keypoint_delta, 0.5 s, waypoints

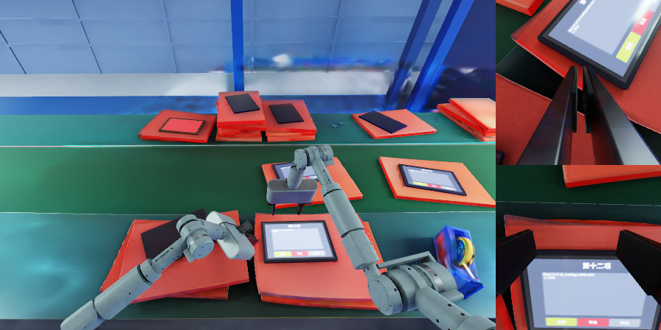R 139 701 569, -1 98 21, 100 0 3, 88. L 12 708 443, 51 78 35, 56 0 -83, 5. Base. Camera 807, 0 64 77, 100 1 0

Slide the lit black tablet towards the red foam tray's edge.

R500508505 L510505501499499502505499495 B500500500
